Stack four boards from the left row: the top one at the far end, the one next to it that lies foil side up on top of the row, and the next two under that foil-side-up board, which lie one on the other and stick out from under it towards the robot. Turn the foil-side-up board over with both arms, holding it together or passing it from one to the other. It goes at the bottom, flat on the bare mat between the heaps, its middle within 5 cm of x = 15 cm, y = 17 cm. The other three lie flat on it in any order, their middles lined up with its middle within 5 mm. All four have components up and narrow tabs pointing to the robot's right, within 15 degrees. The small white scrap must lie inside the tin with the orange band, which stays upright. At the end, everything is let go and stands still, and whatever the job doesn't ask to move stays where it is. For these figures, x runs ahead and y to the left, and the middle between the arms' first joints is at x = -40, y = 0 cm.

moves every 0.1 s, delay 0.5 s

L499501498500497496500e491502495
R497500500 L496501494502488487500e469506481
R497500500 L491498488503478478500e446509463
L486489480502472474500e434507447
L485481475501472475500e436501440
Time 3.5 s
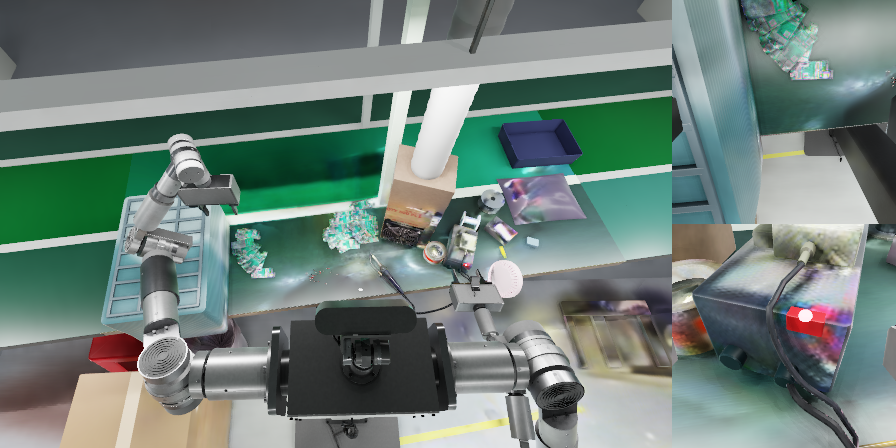C561 R618804372501538592600502498080e627776221 L414732392502600502600498502080e368714358

L488479476501477481500e448496445
L491486484500485489500e469494463
L493495495500494497500e487497484
L496499501
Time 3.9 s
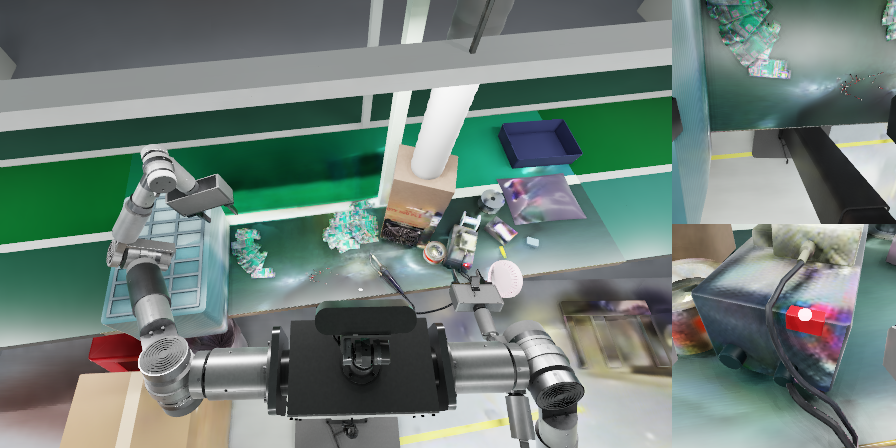C561 R618804372501538592600502498080e627776221 L415731387526596507593473523080e356716348

hold
hold
hold
L499501500500499499500e498501497
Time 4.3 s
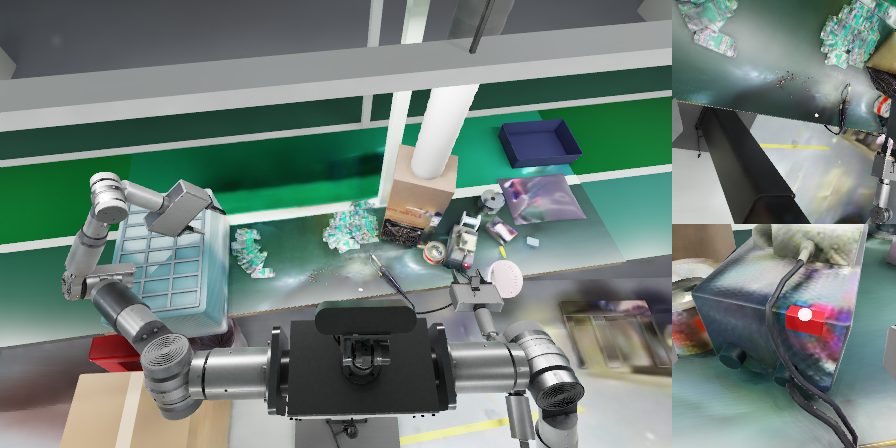C561 R618804372501538592600502498080e627776221 L412724379546587518574451546080e338715330

L496505498498497497500e492502488
L492509495495494494500e486503478
L488512493493491492500e480502467
L484513492492488491500e477498458
L481512492491486491500e476491451
L479511493490484491500e476481446
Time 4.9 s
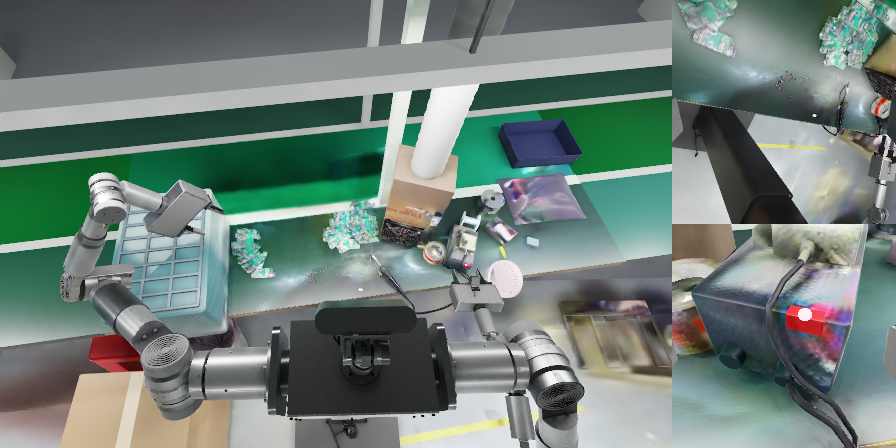C561 R618804372501538592600502498080e627776221 L412724379547586518572450548080e336715327

L479509495490482492500e479470444
L481505498491481493500e485458448
L484503502492481495500e492446455
L489503507492482498500e500436467
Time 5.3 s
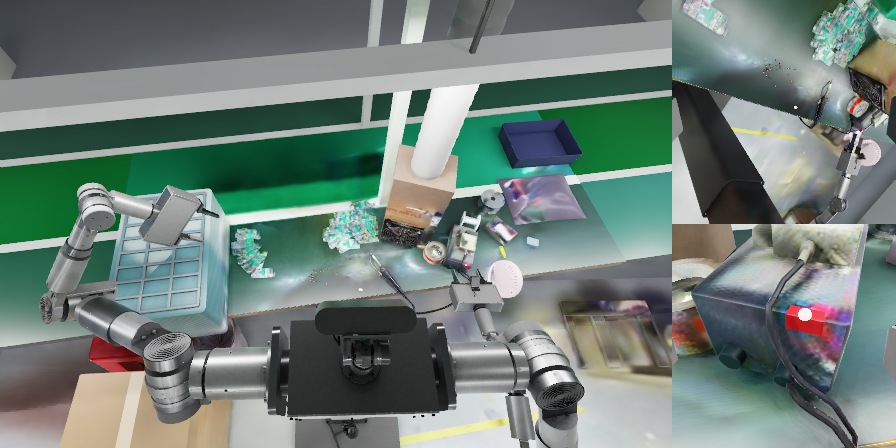C561 R618804372501538592600502498080e627776221 L408728376556581518557446562080e329715313

L497504511492484500500e508430482
L505505515493487501500e516430497
L515509519494489502500e524431512
L524514521494491502500e530436524
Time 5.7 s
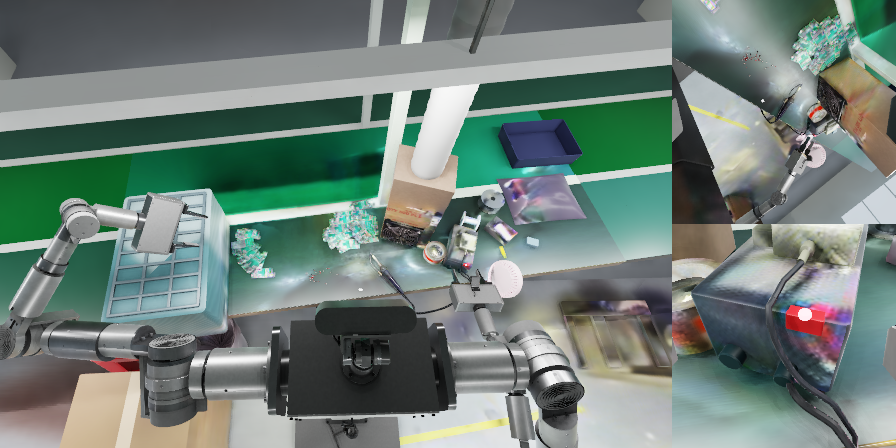C561 R618804372501538592600502498080e627776221 L402728375563574524530448580080e322701293

L530519520494494503500e535444534
L535524517494496503500e537455541
L537527513494497502500e536466542
L536528509495498502500e534476540
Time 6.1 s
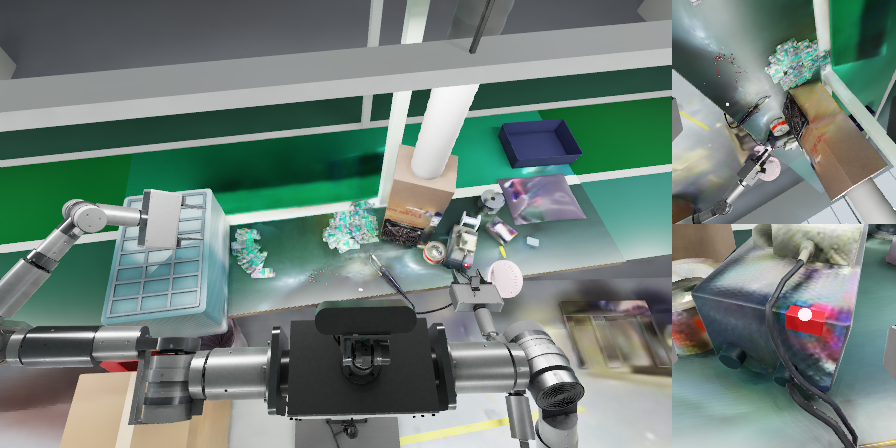C561 R618804372501538592600502498080e627776221 L404728382560573532509455589080e326674286

L532526505496500502500e529484535
L524520502496500501500e522491527
L514513501e513495516
L505506500e505498506
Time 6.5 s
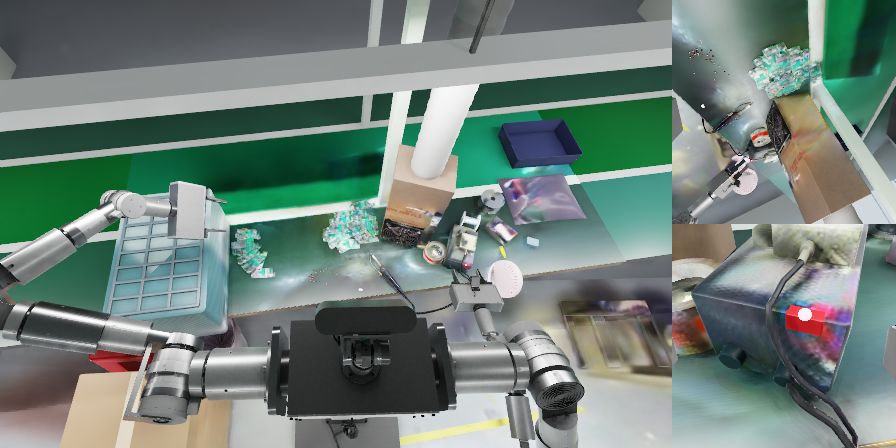C561 R618804372501538592600502498080e627776221 L416733390557576532501461592080e337654297

hold
hold
hold
hold
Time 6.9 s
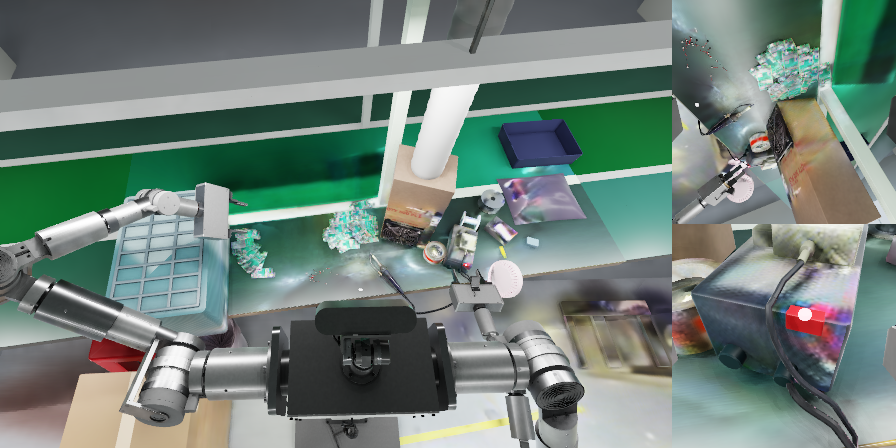C561 R618804372501538592600502498080e627776221 L430743393555578528499467594080e349646312

L499507502498499504468
L498513504495498508468
L497527506491495517487
L496538508487493524500
L496543509485494528500e592485550
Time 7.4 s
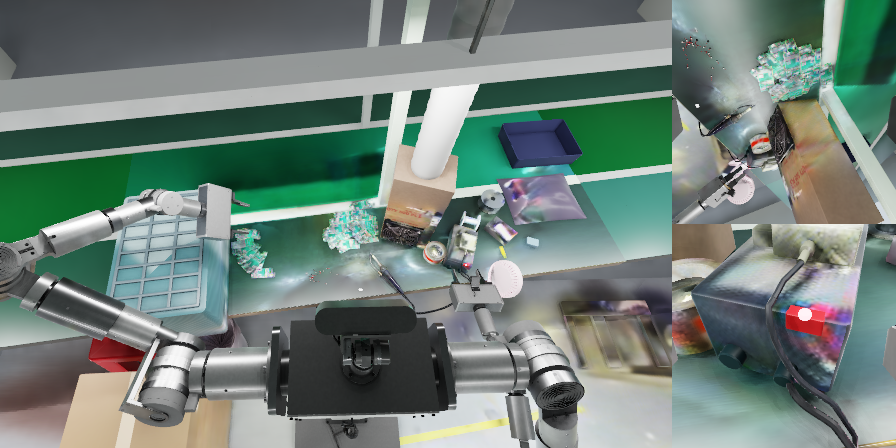C561 R618804372501538592600502498080e627776221 L431743393555579528499467594080e351645314

L496545510485494529500e592505553
L497546510484495529500
L497547510484494529500
L497547511485494527500
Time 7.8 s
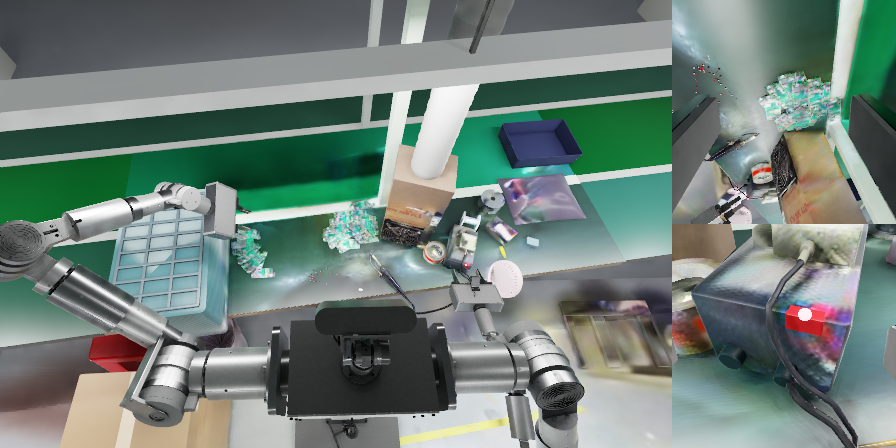C561 R618804372501538592600502498080e627776221 L430751395539589522497477597049e367639323

L496548510485494526500e563574544
L487550511489495520500e536575536
L480553511493498512500
L470550509496499506500
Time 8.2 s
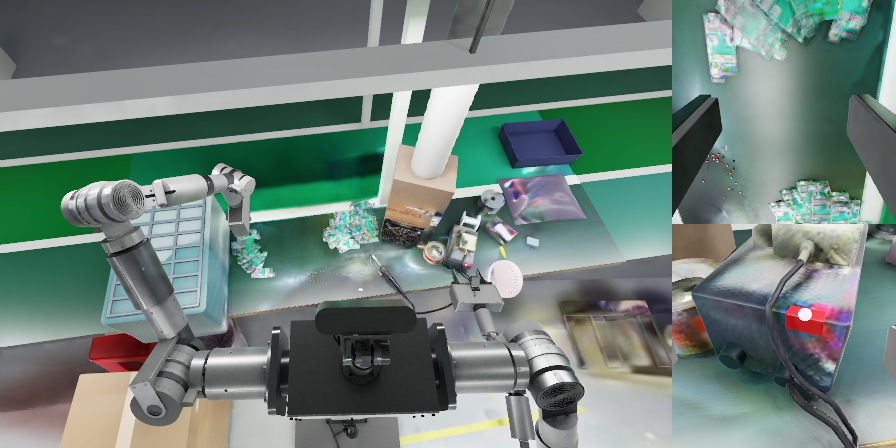C561 R618804372501538592600502498080e627776221 L427769399497600500490499599049e404642344

L465547510
L469537508
L474530506
L482521504
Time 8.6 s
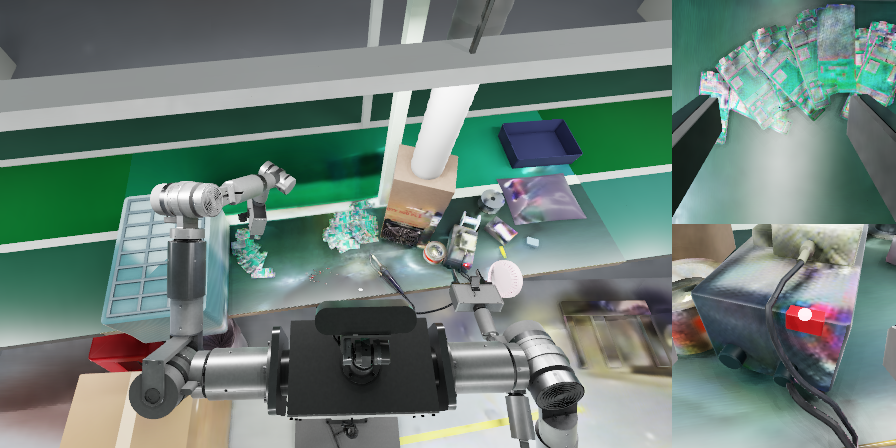C561 R618804372501538592600502498080e627776221 L422788405466592480479513597049e427668361

L488514502
L494506501
L498502500
hold
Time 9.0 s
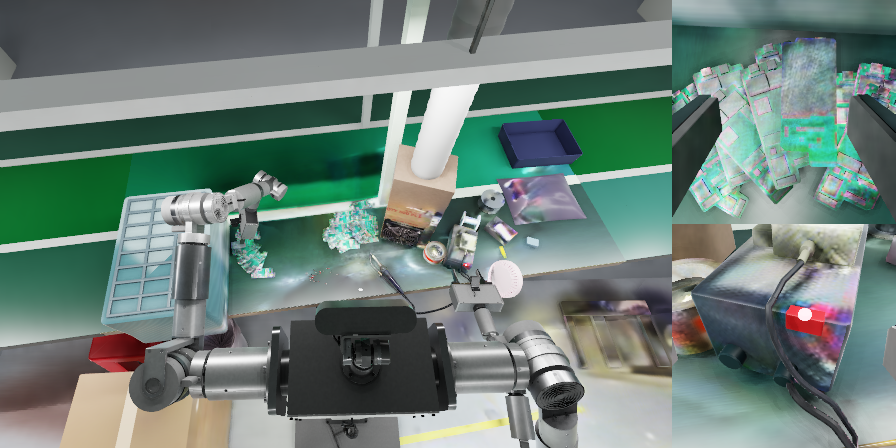C561 R618804372501538592600502498080e627776221 L409805409462590478478514596049e424685367

hold
hold
hold
L495505499499500502500
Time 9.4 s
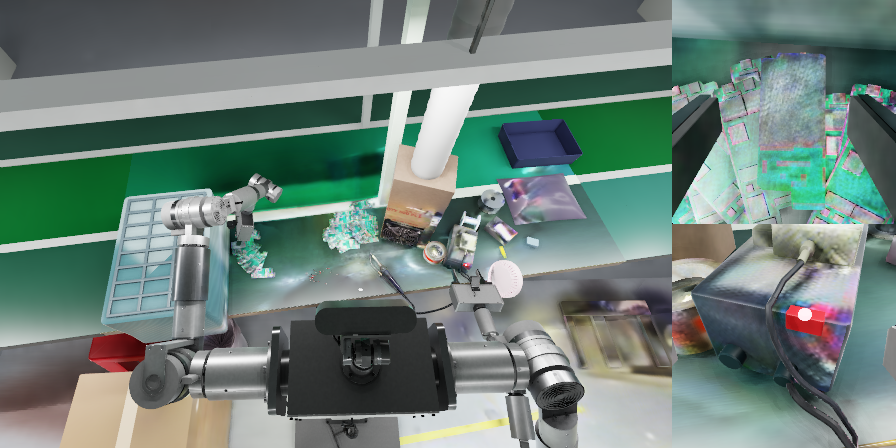C561 R618804372501538592600502498080e627776221 L405810410463590478477514596049e422690368

L489511498498501504500
L488517497498502505500
L487519496498502506500
L492517496499501504500
L498516497
L500511498
L500507498
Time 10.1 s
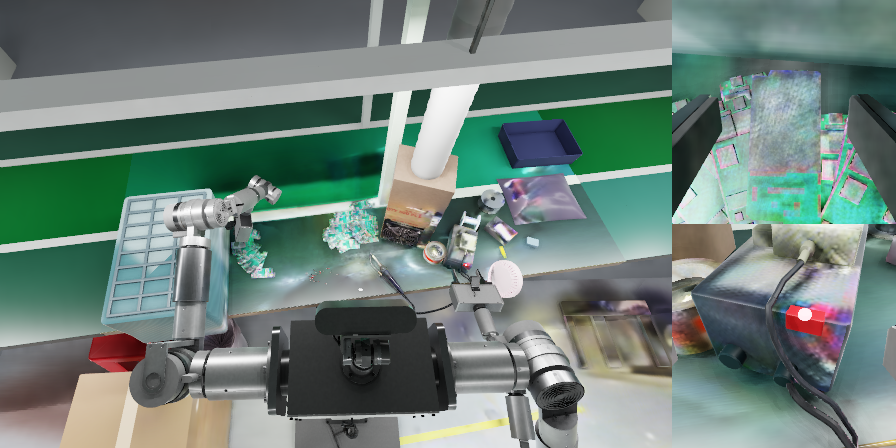C561 R618804372501538592600502498080e627776221 L401813410459588477478515596049e422694368

L500503499
hold
hold
hold
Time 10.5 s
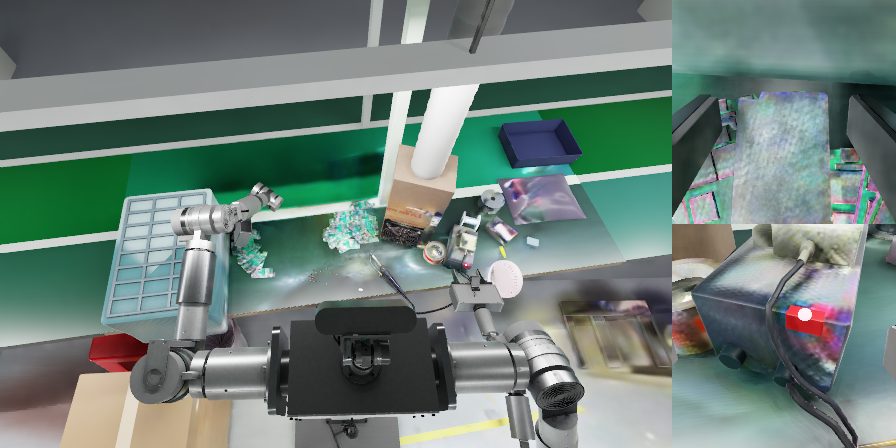C561 R618804372501538592600502498080e627776221 L398820408455586476478516596049e424701368

R495495500504498500486 L500500500500500500480
R489491500508495500486 L500501500500500500480
R477487499513490499495 L500501500500500500492
R467480499517486499500 L500500500500500500491
R457485500512484499500 L500500500500500500491
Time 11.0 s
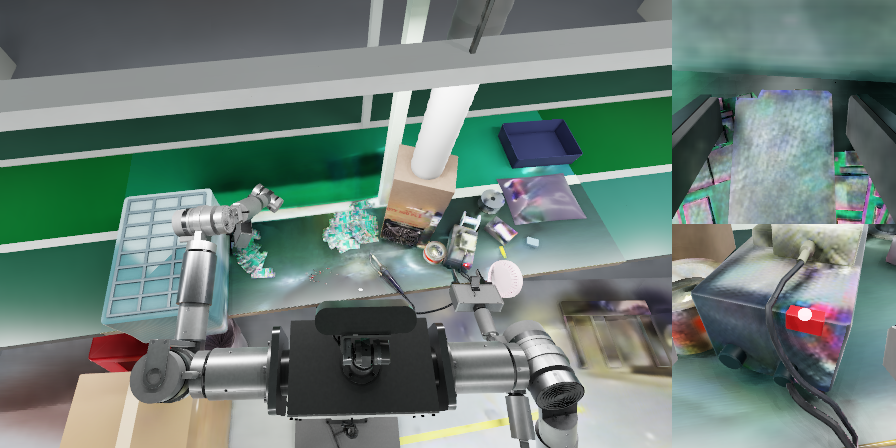C561 R618804372501538592600502498080e628776221 L398821408455586476478516596048e424702368

R449490501507483499500
R445490505504483499500 L505492502
R443491506501483499500 L509484504
R442490506501483500500 L522476504501503499490
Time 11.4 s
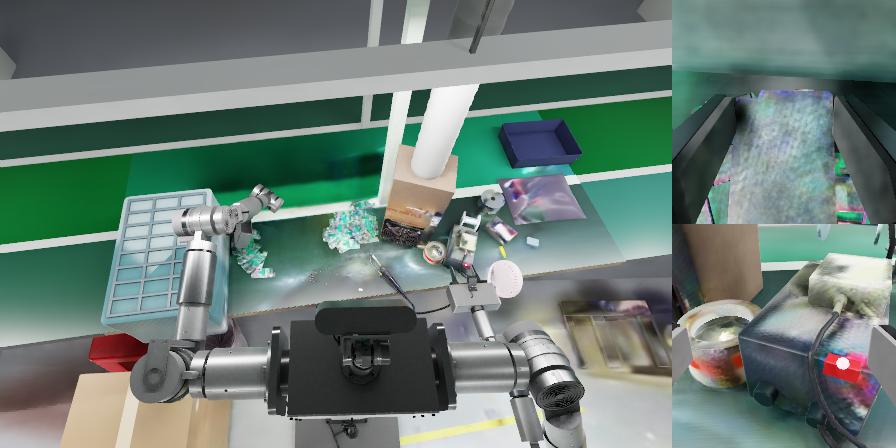C561 R611797373491521597600502509068e637773221 L398821408455586476478516596037e424702368

R442489507502483500500 L534471503501507498490
R442490508501483499500 L546474499502512496490
R441490509501484499500 L554479494504515494490
R441490512501485499500 L555479491504516494490
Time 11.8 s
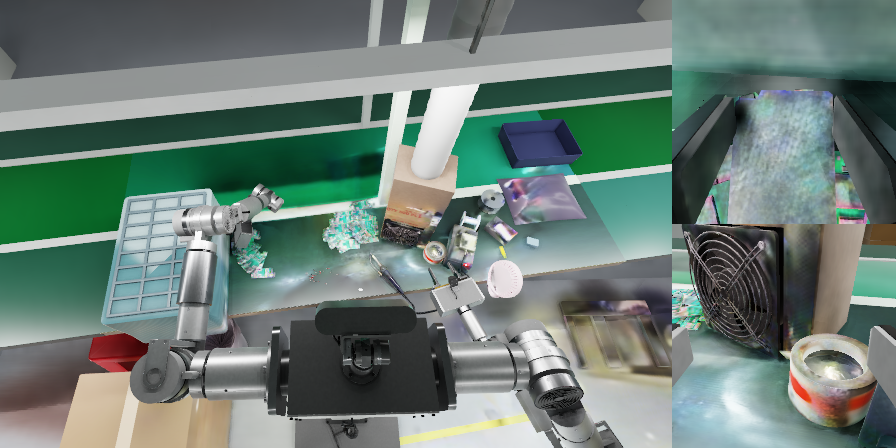C561 R589793373468513594595499533067e652773232 L399819408454586476479516596037e425700368

R441491514500486498500 L554478491503517495490
R441491516500487498500 L555479491503517495490
R439491517499487498500 L555480491504516494490e509472487
R439492517499487498500 L551481492503515495490e503478490
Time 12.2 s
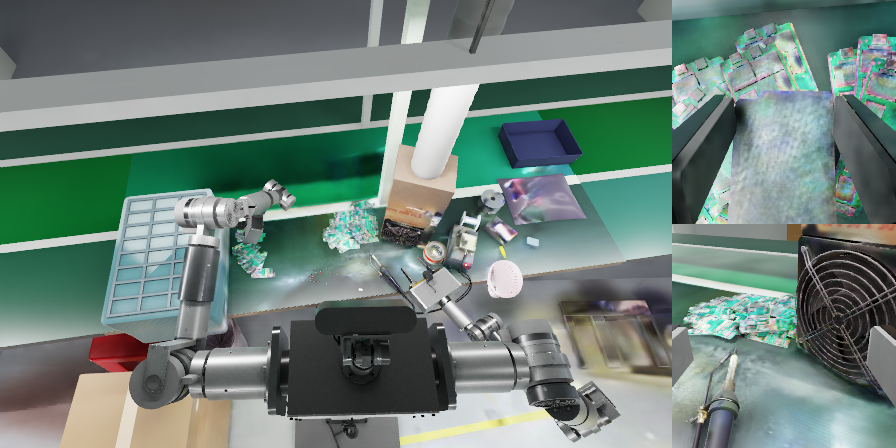C561 R563791375445514583583500555067e660779253 L415810408456588484492514599037e431688366

R439491516500487498500e468507562 L548483491502514495490
R439492517500488497500e464502561 L539487493502511496490
R438493516498488498500 L531489495502509497490
R438493515499488498500 L521493497502506498490e494496500
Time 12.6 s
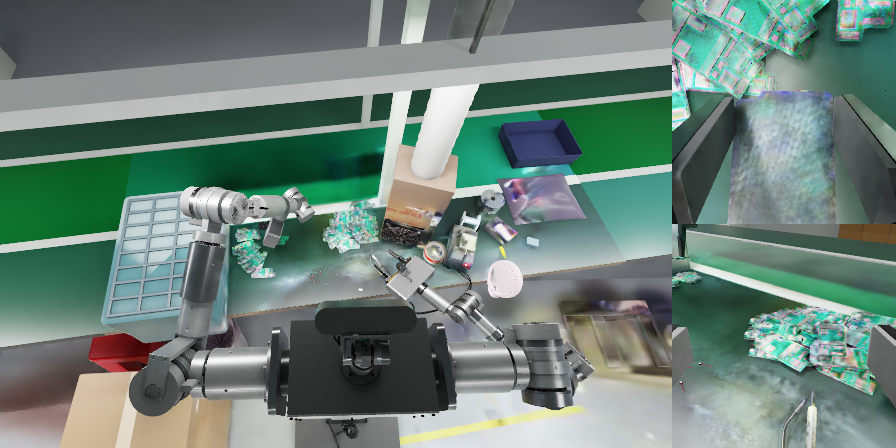C561 R538789380430518569570499571067e656785279 L439802405462593499517508598037e440673360

R439493516500488498500 L513495498501504499490e489500504
R443498517500491498500 L507499497
R448502519500494499500e453494530
R457504516e456501512
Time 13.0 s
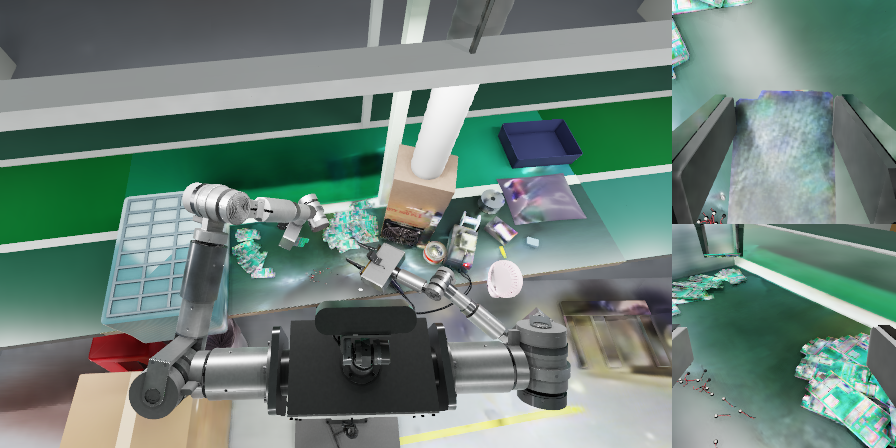C561 R513788386419523555556499583067e643787306 L457796402470595509535503594037e443666356

R465507513 Le488505506
R475505508 Le486506507
R484503505
R492501502e487505494
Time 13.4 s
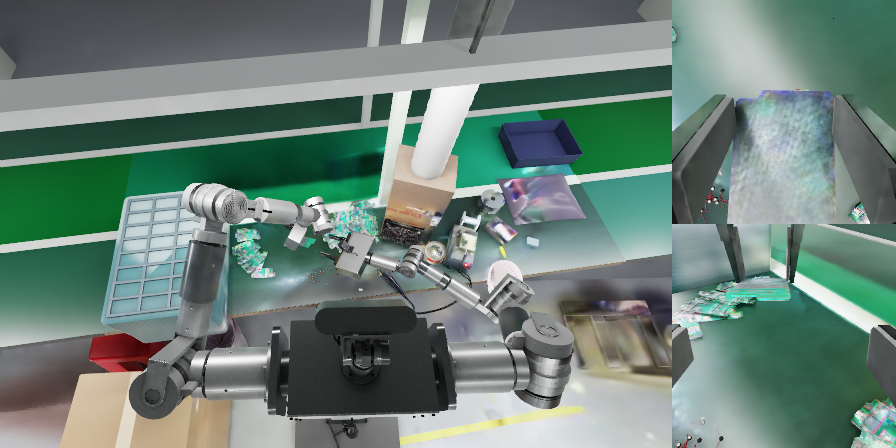C561 R488788393413526542543499590067e629781329 L463794401471595512540501591037e441665356

R497499500e491506491
hold
hold
hold
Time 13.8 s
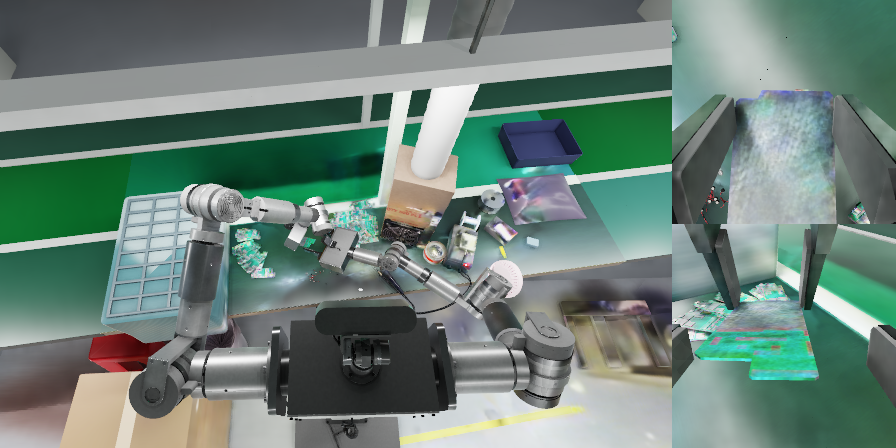C561 R476791397412526540542500591067e615781332 L463794401472595512540501591037e439666357

hold
hold
hold
R499501497501502503481
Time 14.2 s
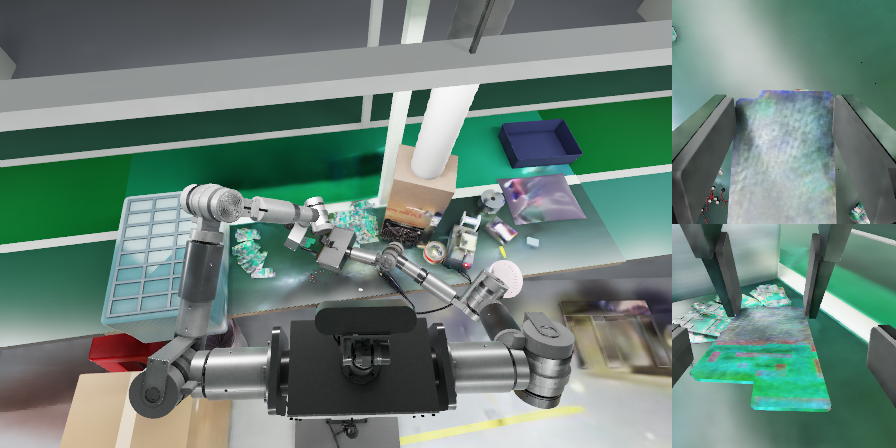C561 R474791398412526540541499591067e613782331 L463794401472595512541501591037e438666357

R499502494502505506481
R499504494500503503476e495511482
R499503497499500500480
R500499500500500500493
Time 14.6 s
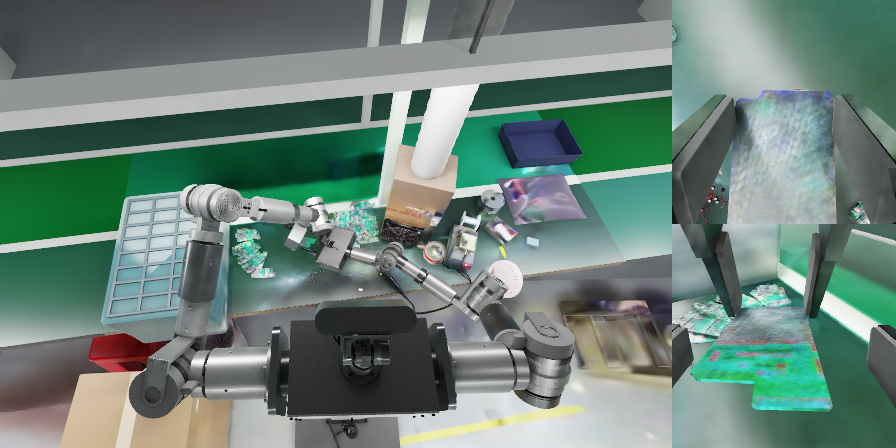C561 R474791398412526540541499591067e612782331 L463794401472595512541501591037e438666358

R500500500501500500493
R500500500500500501493
hold
hold
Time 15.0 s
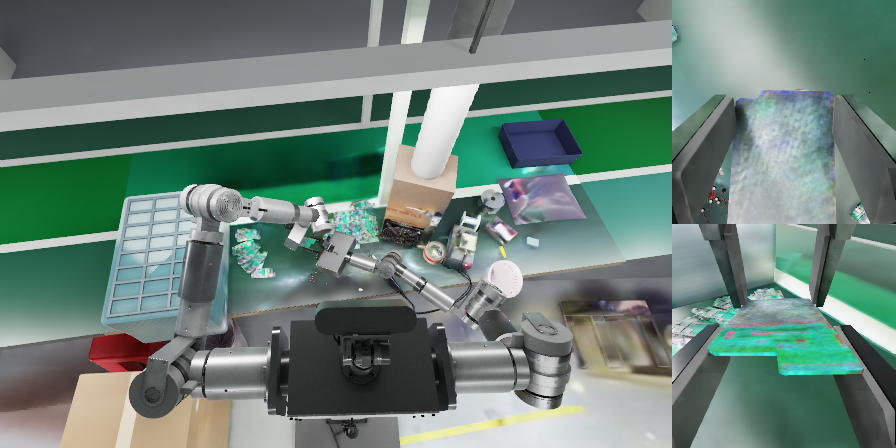C561 R474792396413522544545501589038e611786325 L463794401471595512541501591037e438666358

hold
hold
L500500500500500500524
L500500500500500500524
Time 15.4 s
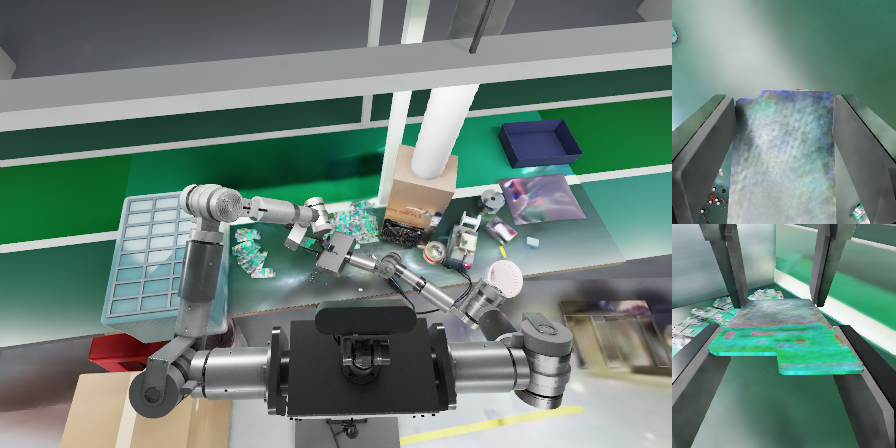C561 R474792396413521544545501589038e611786325 L462794401471595512541501591037e438666358

L500500501500500500509
hold
hold
hold
R500500500486503507490 L500500500499500498500
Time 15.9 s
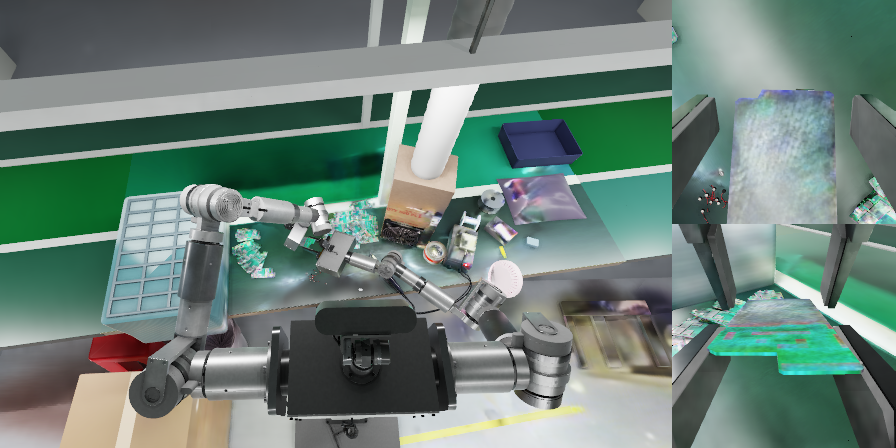C561 R474792396413521544545501589038e611786325 L462794401471595512541501591056e438666358

R499500500471507514490 L500500500498500496500
R498499498462509519490 L500500500497500493500
R498499497456511523490 L501500499495500489500
R499499498453512525490 L500500499493499486500e450508511
R498499498451511526490 L500500500492499483500e444513511
R498499498451511525490 L500501500492499483500
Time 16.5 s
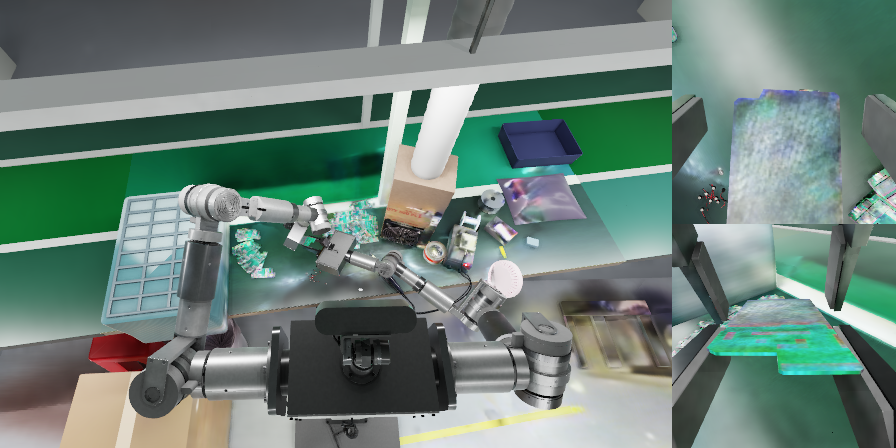C561 R474791396412521544547517586038e609787323 L462793401473596511540501591060e436666358

R499498499452512525490 L499500500493498485500
R498497499452512525490 L499501500494498487500
R498497499452511525490 L499501501495499488500
R499497500452512525490 L499500500496499491500
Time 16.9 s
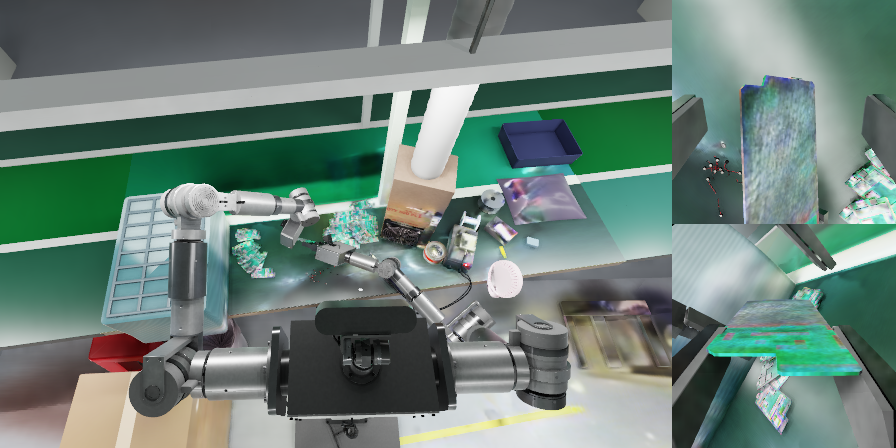C561 R474791396412521543540581543038e597792309 L463794401490599503541501591060e422668361

R499497500452512525490 L499500500497499493500
R499497500453511525490e481494491 L501500500498500495500
R499497501454511524490e487495495 L500500500498499496500
R500500501462509519490
